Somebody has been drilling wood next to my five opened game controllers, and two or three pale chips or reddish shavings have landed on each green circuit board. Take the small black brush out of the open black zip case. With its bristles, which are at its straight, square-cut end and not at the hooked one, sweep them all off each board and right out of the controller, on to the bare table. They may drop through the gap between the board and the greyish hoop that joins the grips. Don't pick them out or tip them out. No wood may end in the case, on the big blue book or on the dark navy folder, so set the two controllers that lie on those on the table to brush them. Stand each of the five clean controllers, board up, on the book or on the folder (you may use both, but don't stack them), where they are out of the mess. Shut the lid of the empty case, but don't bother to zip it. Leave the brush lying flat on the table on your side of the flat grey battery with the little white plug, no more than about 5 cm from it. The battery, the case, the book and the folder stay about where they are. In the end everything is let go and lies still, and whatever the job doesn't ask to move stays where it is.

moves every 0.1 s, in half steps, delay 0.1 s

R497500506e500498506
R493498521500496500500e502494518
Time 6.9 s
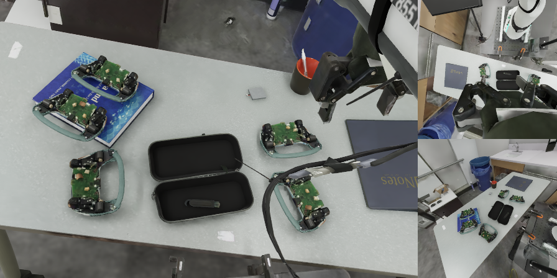C555 R572605333513598485402510480081e552537225

R486498547501492501500e501486540
R478498573501488501500e500480564
R470502593501484501500e498478581
R457506609501482501500e497480596
R446514623502480504500e493484612
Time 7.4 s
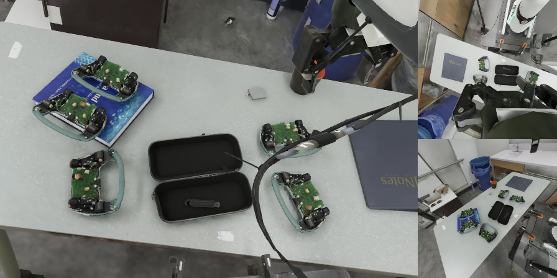C555 R566605350514598488405510470081e552534238

R437524636503476506500e488492623
R424536646503474506500e484502633
R409550648503472506500e478514639
R396564650503472506500e471528644
R389580646503470508500e467542642
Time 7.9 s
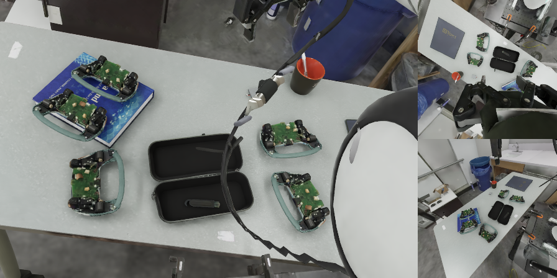C555 R546616386512599494415507448081e547535270

R380596637503470508500e460558638
R373608625503472508500e454570630
R370618611502472510500e452582620
R369624597502472513500e453592610
R373628581503474511500e454598595
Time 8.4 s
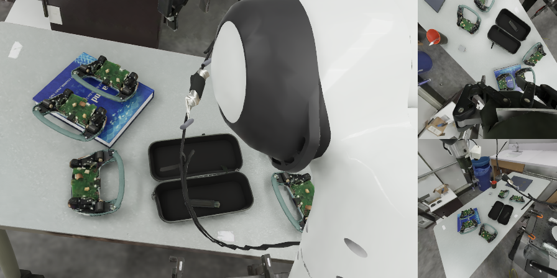C555 R516642416506600498430503429081e538549301

R380630562502478510500e454600578
R387624547502480510500e456600563
R399616536502482510500e460596551
R414604523503484508500e467586538
R428590515503486508500e474574528
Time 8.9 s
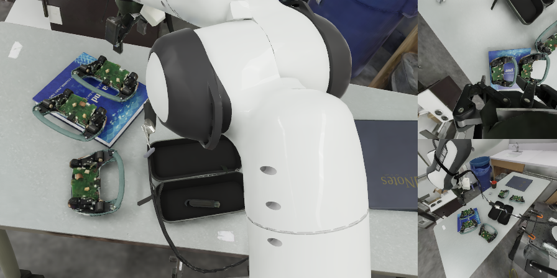C555 R483680431496600500448498415081e525577322

R442572509502490507500e479562519
R460550504500494506500e485546513
R477526503e492526506
R492506503e499508501
R499496504
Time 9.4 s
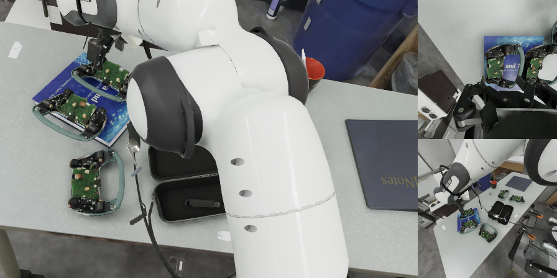C555 R472695432492600500454497412081e521590326

hold
hold
hold
hold
hold
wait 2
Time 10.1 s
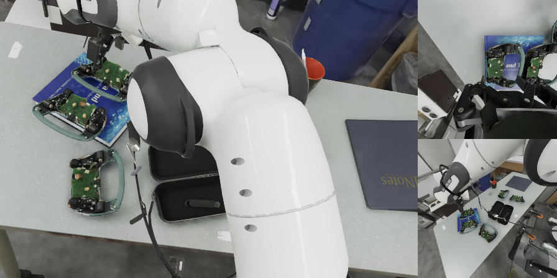C555 R472694432492600500454497412081e521590326

R506524500
R514548500
R513564501
R506554503
R499536501
R500520503
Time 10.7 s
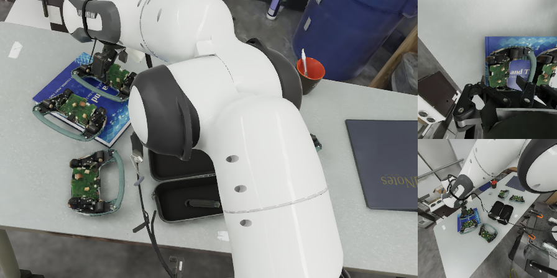C555 R474706432492600500453496412081e521595327

R500518503
R500518503
R499520501
R499518501
R499512501
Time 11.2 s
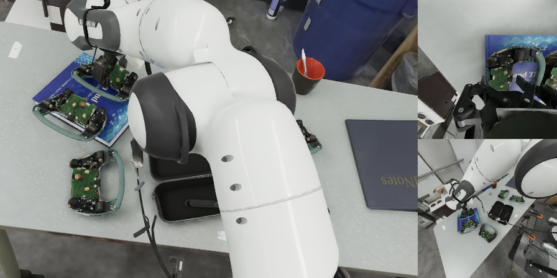C555 R474711432492600500453496412081e521599328

R499512501
R500514500
R499514501
R499506501501500501460
R499500501501500501460
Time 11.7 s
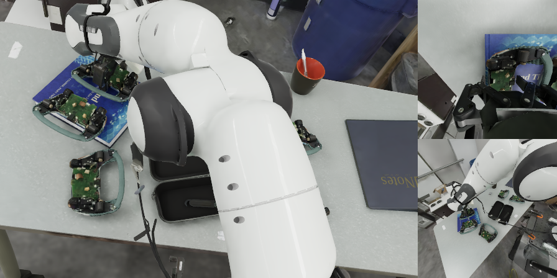C555 R474715432491600500453496412080e521602329

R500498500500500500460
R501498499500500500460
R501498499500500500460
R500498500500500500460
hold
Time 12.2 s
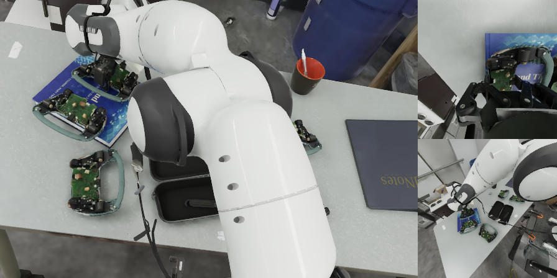C555 R474715432491600501453496412068e521601328

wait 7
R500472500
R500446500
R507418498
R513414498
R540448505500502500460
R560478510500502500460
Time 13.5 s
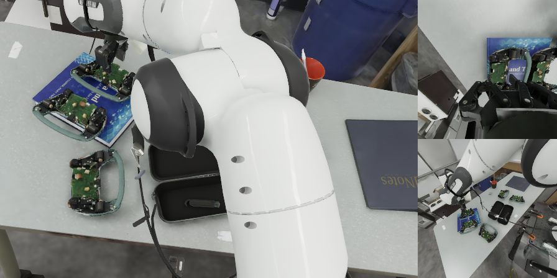C555 R476698433491600501453497412045e522591327

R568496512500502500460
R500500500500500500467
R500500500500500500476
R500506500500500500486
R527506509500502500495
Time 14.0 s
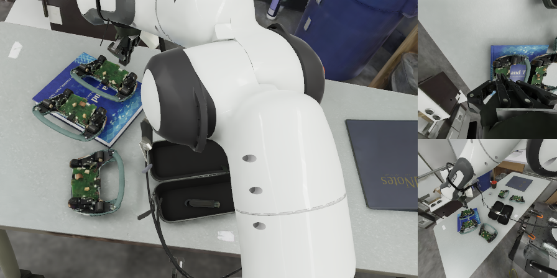C555 R483695434492600501452497412002e525587326

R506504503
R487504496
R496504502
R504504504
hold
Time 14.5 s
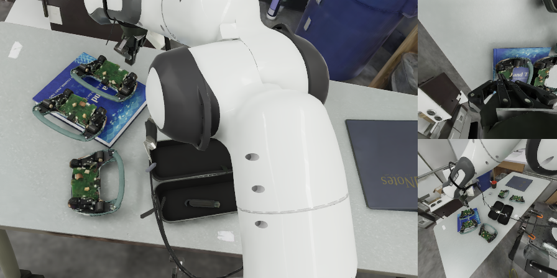C555 R486696435492600501452496413000e526587327

R496502499
hold
hold
hold
hold
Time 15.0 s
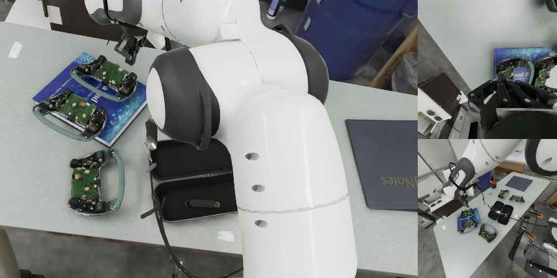C555 R485696435492600501452496412000e526588327

hold
R483496498500498500540
R467494497500498500540
R460494495500500500540
R469496498500500500540
R480496500500500500540
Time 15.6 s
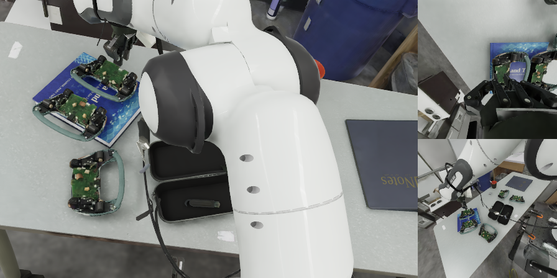C555 R479695434491600501452496412025e524589327

R490498502500500500540
R490498499500500500540
R489500497500500500533
R484498499500500500524
R484498499500500500515
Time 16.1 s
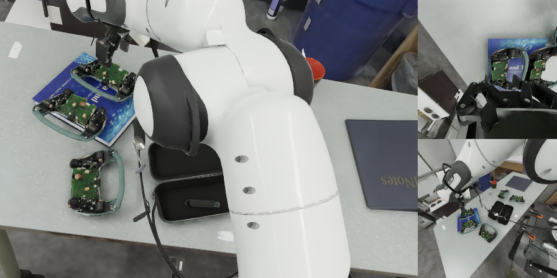C555 R475694434491600501453496412071e522590326

R486498500500500500506
R489498500
R494498500
hold
hold
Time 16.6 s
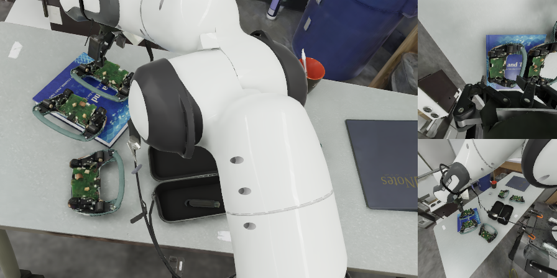C555 R472694434491600501453496412081e521592326

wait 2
R506526494
R510550490500502500500
R508566494
R501554499
R499536501
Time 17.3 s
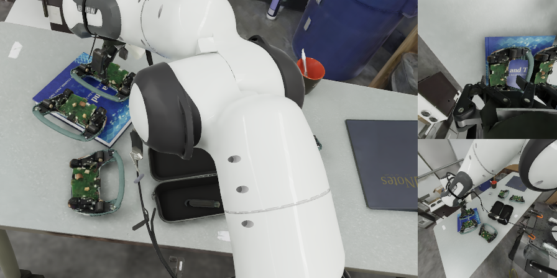C555 R474704432491600500452496413081e521594327

R499520501
R499520501
R499520501
R499522501
R499518501
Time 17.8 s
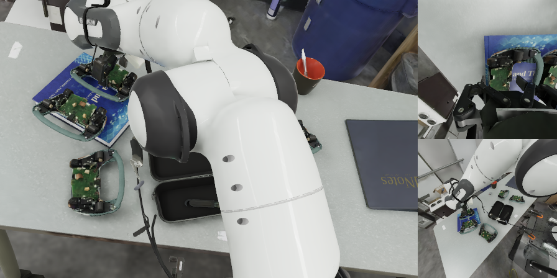C555 R474711432491600500452496413081e521599328

R499512501
R497512503
R497514503
R499514501
R499506501501502501460
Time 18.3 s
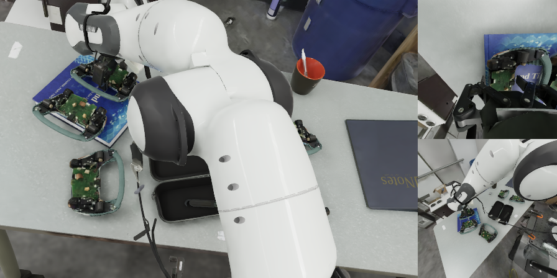C555 R474715432491600500452496413081e521601329

R499500501500502500460
R500498500500500500460
R500500500500500500460
R499500501500500500460
R499500501500500500460
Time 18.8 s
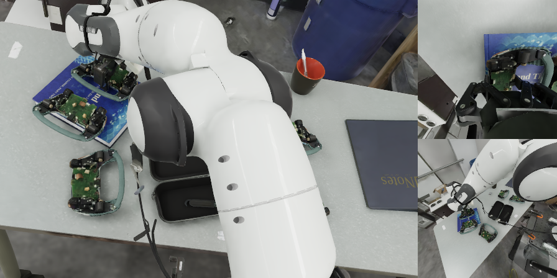C555 R474715432491600500451496413068e521602329

hold
hold
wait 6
R500478500
R500454500
R514432500
